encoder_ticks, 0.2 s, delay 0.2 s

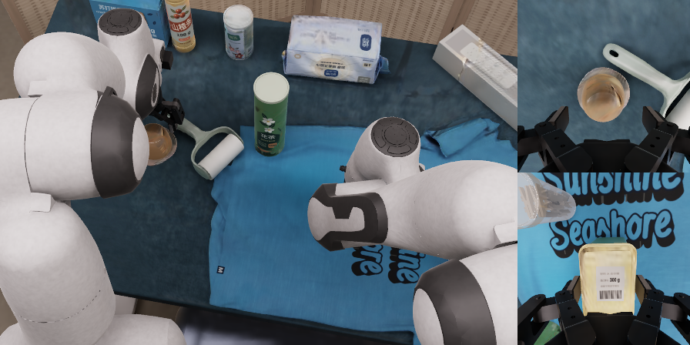R joints 15 -1 7 -157 4 163 63, 396 -93 107, 10 6 -99, -100 2 -10, 61. L joints 13 16 -3 -134 1 150 -36, 510 336 88, 0 0 -100, -1 -100 0, 85. Camera -115 0 1237, 43 8 -90, 17 -98 0
2216,2040,2129,263,2098,3902,2769,61,2192,2232,2019,521,2064,3758,1641,85

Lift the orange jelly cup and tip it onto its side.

2215,2060,2127,258,2115,3931,2741,21,2191,2249,2020,523,2065,3775,1640,85
